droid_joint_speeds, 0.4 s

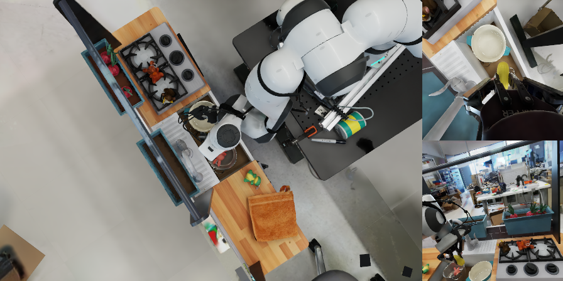R joints -8 53 5 -112 -31 166 -34, 575 -10 50, 5 -6 -100, -85 52 -7, 29. Camera 627 10 1473, -2 -1 -100, -84 55 1

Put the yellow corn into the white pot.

[-0.24, 0.07, 0.05, 0.08, 0.10, -0.08, -0.14, 1.00]
